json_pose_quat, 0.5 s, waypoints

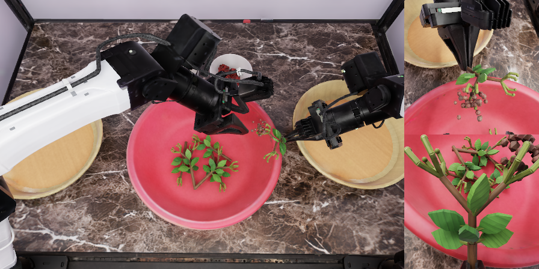R 276 -188 118, -10 79 -60, 91 32 26, 6. L 272 -69 206, -8 -75 -65, -100 9 1, 44. Camera -2 2 706, 44 1 -90, 1 -100 -1
{"right": {"position": [0.276, -0.188, 0.118], "rotation": [0.281, -0.472, -0.762, -0.344], "gripper": 0.006}, "left": {"position": [0.272, -0.069, 0.206], "rotation": [0.312, 0.616, -0.668, 0.277], "gripper": 0.044}}

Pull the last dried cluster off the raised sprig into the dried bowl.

{"right": {"gripper": 0.000}, "left": {"position": [0.274, -0.069, 0.202], "rotation": [0.310, 0.618, -0.669, 0.274], "gripper": 0.045}}
